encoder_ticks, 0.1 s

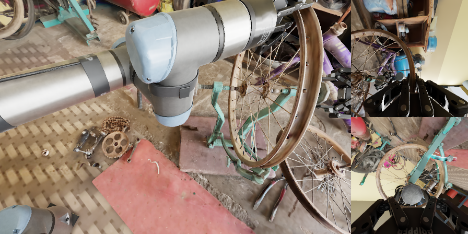R joints -86 -128 -52 -181 169 -36, 591 -275 405, -26 97 0, -80 -21 -56, 76. L joints -123 -103 -85 6 81 -89, 545 -103 615, 75 -66 -4, 2 -4 100, 17. Camera 152 4 751, 54 19 -82, 33 -94 -1
1074,592,1459,-17,3973,1642,76,652,871,1085,2111,2971,1040,17

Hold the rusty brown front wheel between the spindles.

1074,592,1459,-17,3973,1642,36,652,871,1085,2112,2971,1039,0
